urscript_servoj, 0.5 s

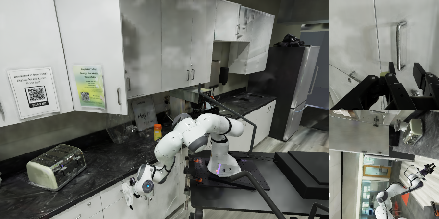R joints 53 68 -35 -105 -55 158 -127, 604 74 -78, 46 -61 -64, 40 -51 76, 33. Camera 302 1081 883, 6 -94 -33, -100 -7 0
servoj([0.9305, 1.1855, -0.6135, -1.8382, -0.9649, 2.7643, -2.2143])
rq_move(160)

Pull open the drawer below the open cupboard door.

servoj([0.8680, 1.2794, -0.5915, -1.7042, -0.9487, 2.7048, -2.3071])
rq_move(162)
